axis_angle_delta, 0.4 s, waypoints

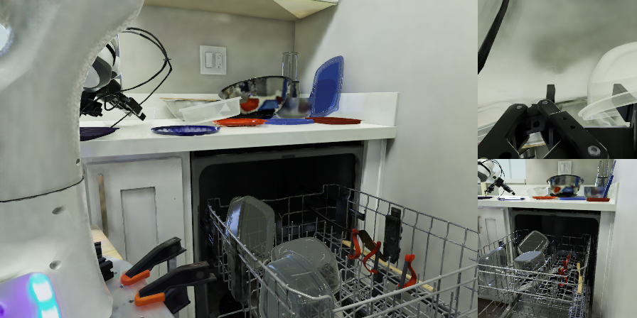R 337 683 36, 72 33 -61, -29 94 16, 62. Camera 2 -328 93, 59 78 -20, 80 -60 0

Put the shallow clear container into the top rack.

position: 0.4 0.3 0.0; rotation: 0.76 -0.32 -0.57 0.9; gripper: 0.4
